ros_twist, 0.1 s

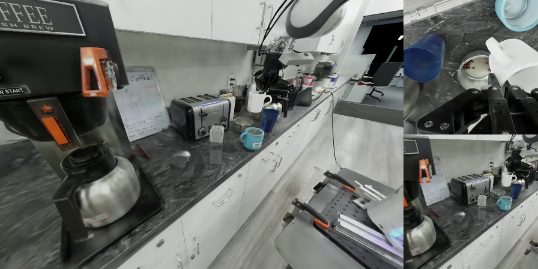R 512 28 230, 20 -3 -98, 14 99 0, 7. Camera 130 583 368, 75 -45 -49, -52 -85 -2

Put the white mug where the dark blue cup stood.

twist: {linear: {x: -0.013, y: -0.056, z: -0.132}, angular: {x: 0.00, y: 0.00, z: -0.03}}
gripper: {position: 0.000}
